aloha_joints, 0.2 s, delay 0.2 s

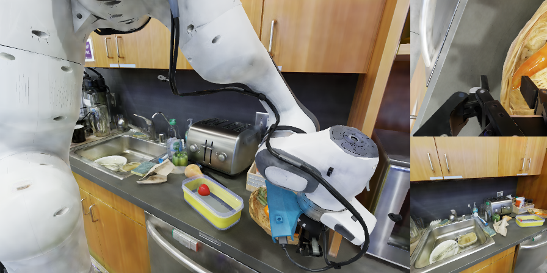R joints -16 13 -31 -134 48 145 -22, 390 -359 59, 32 13 -94, 85 39 35, 44. Camera -80 -370 483, 79 51 -33, 54 -84 1
[-0.287, 0.232, -0.534, -2.346, 0.844, 2.525, -0.379, 0.50]

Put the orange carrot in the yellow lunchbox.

[-0.315, 0.244, -0.518, -2.329, 0.860, 2.512, -0.397, 0.51]
